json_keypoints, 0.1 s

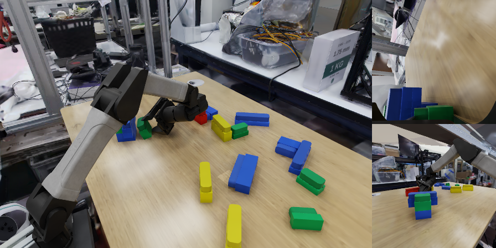R 322 315 37, -41 82 -39, 48 -17 -86, 53. Camera 161 -406 514, 34 76 -55, 90 -43 -5
{"arm": {"points": [371.7, 216.4, 84.4, 305.1, 321.4, 68.5, 339.7, 308.7, 5.9]}}

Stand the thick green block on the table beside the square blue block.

{"arm": {"points": [372.9, 216.8, 85.6, 316.7, 317.8, 49.8, 332.4, 312.1, 23.0]}}
